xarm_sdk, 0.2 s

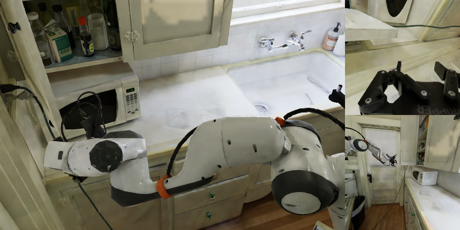R 792 320 345, 77 -2 -64, -64 2 -77, 74. Camera 158 572 1075, 46 -58 -68, -78 -62 0
arm.set_servo_cartesian([791.8, 319.9, 345.1, -130.1, 0.2, -91.6])
arm.set_gripper_position(715)

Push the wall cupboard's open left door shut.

arm.set_servo_cartesian([815.8, 308.4, 344.6, -129.5, 0.3, -92.0])
